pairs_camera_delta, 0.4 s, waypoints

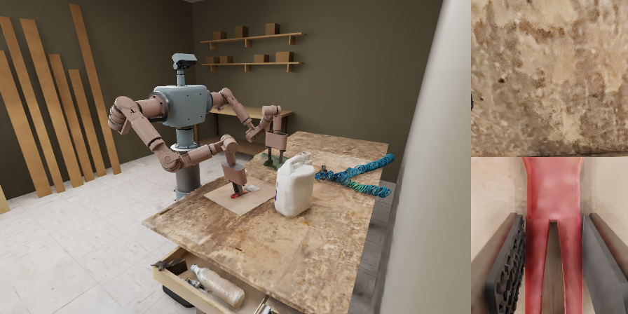R 19 195 1317, 19 85 49, 67 25 -70, 26. L 260 19 1572, 0 94 34, 68 25 -69, 82. Camera 662, 0 -94 -34

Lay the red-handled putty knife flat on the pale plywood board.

R: position x=+1 y=+0 z=+1 rotation rx=+0.1 ry=+0.0 rz=-0.2 grip=-12 | L: position x=+0 y=+0 z=+0
